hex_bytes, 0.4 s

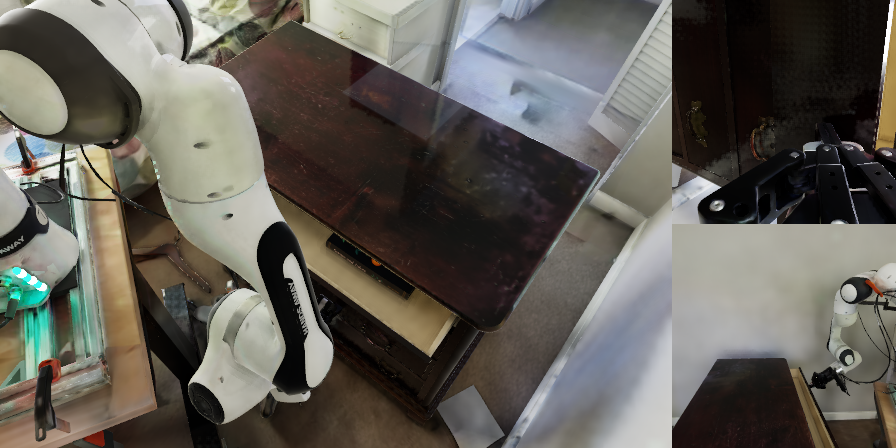R -2 845 375, 50 57 65, 36 -82 44, 0. Camera 771, 0 83 56, 100 0 0

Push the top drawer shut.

7F895B9F37D580580CFFB
